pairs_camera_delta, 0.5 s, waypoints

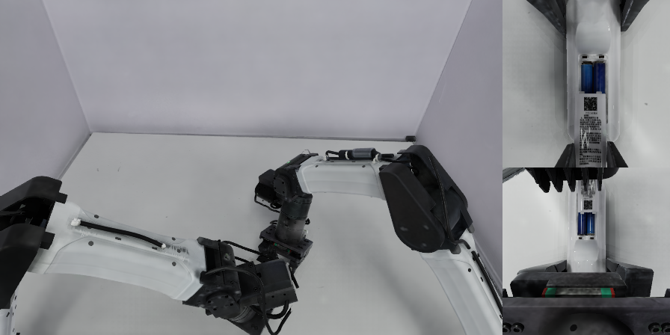R 58 232 735, -22 94 26, -86 -31 41, 50. L -3 273 642, 15 46 87, 85 38 -35, 23. Camera 671, 2 -76 -66

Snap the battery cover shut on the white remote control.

R: position x=+3 y=-1 z=+1 rotation rx=+0.4 ry=-0.2 rz=-0.2 grip=-10 | L: position x=+10 y=-11 z=-2 rotation rx=+2.0 ry=+1.6 rz=-2.8 grip=-6
